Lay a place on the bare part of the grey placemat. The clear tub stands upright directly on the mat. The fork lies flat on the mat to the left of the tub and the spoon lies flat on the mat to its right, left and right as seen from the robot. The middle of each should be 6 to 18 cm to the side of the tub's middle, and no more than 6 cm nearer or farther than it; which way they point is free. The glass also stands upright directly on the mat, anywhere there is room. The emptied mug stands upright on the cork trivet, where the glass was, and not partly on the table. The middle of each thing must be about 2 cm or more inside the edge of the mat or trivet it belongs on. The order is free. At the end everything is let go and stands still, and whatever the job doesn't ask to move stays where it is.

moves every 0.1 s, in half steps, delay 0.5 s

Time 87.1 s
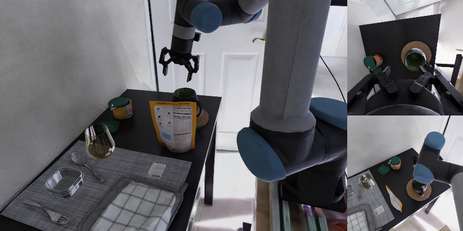C533 R498590457481598506593519468085

hold
hold
hold
hold
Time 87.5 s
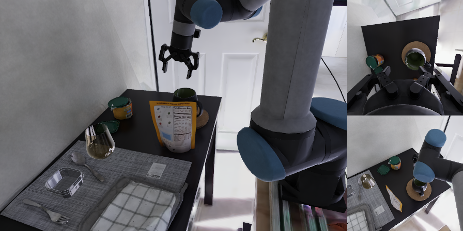C533 R497587457481598506593520468085

hold
hold
hold
hold
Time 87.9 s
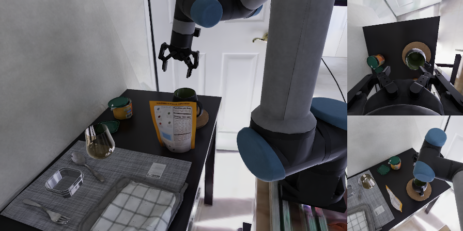C533 R497587458481598506593520468085

hold
R501504499
R501504499
hold
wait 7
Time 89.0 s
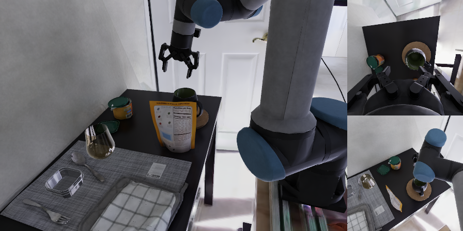C533 R497587457481598506593520468085

done
